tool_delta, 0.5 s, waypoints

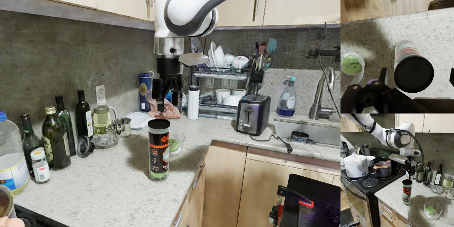R -4 201 654, 1 100 0, -49 0 -87, 88. Camera 483, 0 32 95, 100 -1 0

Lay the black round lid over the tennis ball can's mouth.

R498500500499500500500
